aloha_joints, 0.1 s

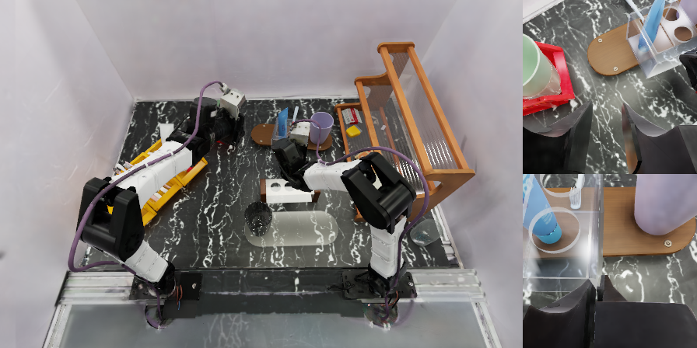R joints 39 114 62 18 47 25, 439 -96 60, 90 -21 -39, -21 -98 3, 4. L joints -22 94 69 -3 11 6, 434 94 185, 73 -51 -46, -57 -82 0, 27. Camera -123 11 849, 51 2 -86, 0 -100 -2
[-0.384, 1.644, 1.204, -0.057, 0.194, 0.102, 0.30, 0.685, 1.991, 1.077, 0.311, 0.812, 0.436, 0.04]

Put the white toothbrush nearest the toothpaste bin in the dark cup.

[-0.384, 1.644, 1.204, -0.057, 0.194, 0.102, 0.29, 0.716, 1.906, 1.022, 0.303, 0.866, 0.472, 0.00]
